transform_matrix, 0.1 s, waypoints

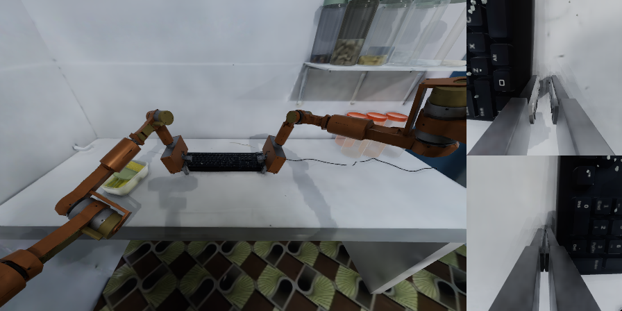R 933 -143 19, 7 26 -96, 100 -1 7, 0. L 937 217 17, 6 -25 -97, -100 0 -6, 9. Base. Camera 366 2 506, 82 -1 -57, -1 -100 0
right matrix: -0.008 0.998 0.066 0.933 0.964 -0.010 0.264 -0.143 0.264 0.065 -0.962 0.019; gripper: 0.000
left matrix: -0.013 -0.998 0.061 0.937 -0.968 -0.003 -0.253 0.217 0.252 -0.062 -0.966 0.017; gripper: 0.009
base: 0.000 0.000 0.000

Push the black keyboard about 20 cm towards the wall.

right matrix: -0.017 0.998 0.068 0.913 0.968 0.000 0.252 -0.153 0.252 0.070 -0.965 0.019
left matrix: -0.020 -0.997 0.068 0.917 -0.966 0.002 -0.260 0.217 0.259 -0.071 -0.963 0.027; gripper: 0.000
